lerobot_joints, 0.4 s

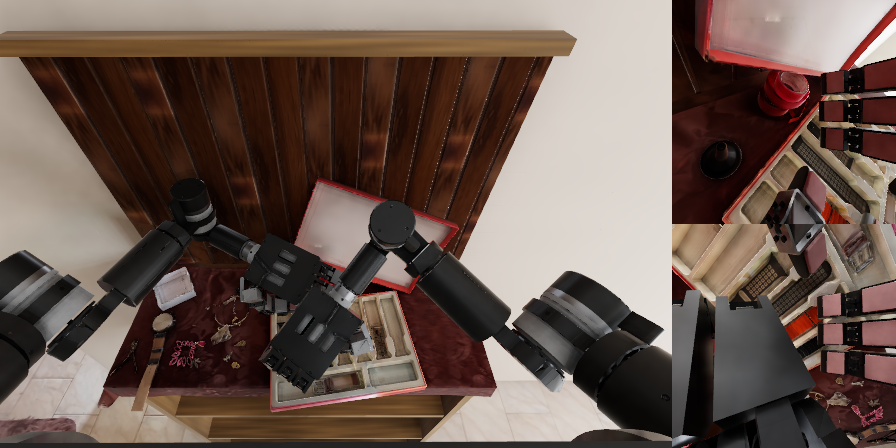R joints 157 -108 -133 -48 -86 -98 77, 390 37 51, -43 -24 -87, 9 95 -31, 44, tips -24 92 161, -32 134 162, -35 158 141, -32 177 114. L joints 19 90 140 29 47 96 117, 492 60 63, -68 -16 -72, -27 96 4, 47, tips -21 -99 157, -29 -146 161, -35 -167 137, -34 -184 108. Torso joints 154. Base. Camera 111 0 741, 69 0 -73, 0 -100 0
{"right_j1.pos": 156.7, "right_j2.pos": -108.4, "right_j3.pos": -132.7, "right_j4.pos": -48.5, "right_j5.pos": -85.5, "right_j6.pos": -97.9, "right_j7.pos": 77.3, "right_grip.pos": 38, "right_thumb_x.pos": -23.8, "right_thumb_y.pos": 91.9, "right_thumb_z.pos": 161.2, "right_index_x.pos": -31.9, "right_index_y.pos": 133.6, "right_index_z.pos": 161.6, "right_middle_x.pos": -34.7, "right_middle_y.pos": 158.3, "right_middle_z.pos": 140.6, "right_ring_x.pos": -32.2, "right_ring_y.pos": 177.4, "right_ring_z.pos": 114.1, "left_j1.pos": 18.8, "left_j2.pos": 90.1, "left_j3.pos": 140.3, "left_j4.pos": 28.7, "left_j5.pos": 47.2, "left_j6.pos": 96.4, "left_j7.pos": 117.4, "left_grip.pos": 38, "left_thumb_x.pos": -21.0, "left_thumb_y.pos": -98.7, "left_thumb_z.pos": 157.0, "left_index_x.pos": -28.7, "left_index_y.pos": -146.3, "left_index_z.pos": 161.4, "left_middle_x.pos": -34.5, "left_middle_y.pos": -166.9, "left_middle_z.pos": 136.7, "left_ring_x.pos": -34.2, "left_ring_y.pos": -183.6, "left_ring_z.pos": 108.2, "t1.pos": 153.6, "forward.pos": 0.0, "left.pos": 0.0, "turn_left.pos": 0.0}

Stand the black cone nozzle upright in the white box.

{"right_j1.pos": 149.7, "right_j2.pos": -101.0, "right_j3.pos": -124.9, "right_j4.pos": -55.6, "right_j5.pos": -77.2, "right_j6.pos": -101.9, "right_j7.pos": 77.1, "right_grip.pos": 37, "right_thumb_x.pos": -23.9, "right_thumb_y.pos": 92.0, "right_thumb_z.pos": 161.0, "right_index_x.pos": -31.0, "right_index_y.pos": 132.7, "right_index_z.pos": 160.8, "right_middle_x.pos": -34.5, "right_middle_y.pos": 158.7, "right_middle_z.pos": 140.9, "right_ring_x.pos": -32.1, "right_ring_y.pos": 177.6, "right_ring_z.pos": 114.2, "left_j1.pos": 27.0, "left_j2.pos": 83.8, "left_j3.pos": 134.7, "left_j4.pos": 38.9, "left_j5.pos": 44.3, "left_j6.pos": 89.8, "left_j7.pos": 116.0, "left_grip.pos": 38, "left_thumb_x.pos": -20.3, "left_thumb_y.pos": -99.0, "left_thumb_z.pos": 156.5, "left_index_x.pos": -29.0, "left_index_y.pos": -146.2, "left_index_z.pos": 161.3, "left_middle_x.pos": -34.7, "left_middle_y.pos": -166.6, "left_middle_z.pos": 136.5, "left_ring_x.pos": -34.3, "left_ring_y.pos": -183.5, "left_ring_z.pos": 108.1, "t1.pos": 153.6, "forward.pos": 0.0, "left.pos": 0.0, "turn_left.pos": 0.0}
